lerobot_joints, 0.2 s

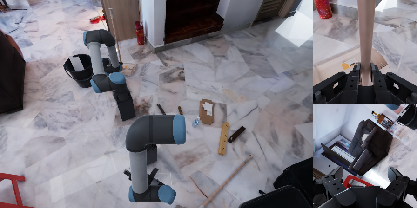R joints -295 -64 128 -54 -150 245, -167 -415 430, -56 82 9, 41 37 -83, 85. L joints -101 -25 112 -211 -136 42, 157 820 184, 78 25 -57, 34 -94 6, 17. Camera -139 -738 1451, 26 54 -80, 90 -44 0
{"right_j1.pos": -295.4, "right_j2.pos": -64.2, "right_j3.pos": 127.6, "right_j4.pos": -53.6, "right_j5.pos": -149.6, "right_j6.pos": 245.0, "right_grip.pos": 100, "left_j1.pos": -100.9, "left_j2.pos": -25.4, "left_j3.pos": 111.6, "left_j4.pos": -211.2, "left_j5.pos": -136.1, "left_j6.pos": 41.7, "left_grip.pos": 20}

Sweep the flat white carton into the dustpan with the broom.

{"right_j1.pos": -295.4, "right_j2.pos": -64.2, "right_j3.pos": 127.6, "right_j4.pos": -53.6, "right_j5.pos": -149.6, "right_j6.pos": 245.0, "right_grip.pos": 100, "left_j1.pos": -100.9, "left_j2.pos": -25.4, "left_j3.pos": 111.6, "left_j4.pos": -211.2, "left_j5.pos": -136.1, "left_j6.pos": 41.7, "left_grip.pos": 67}
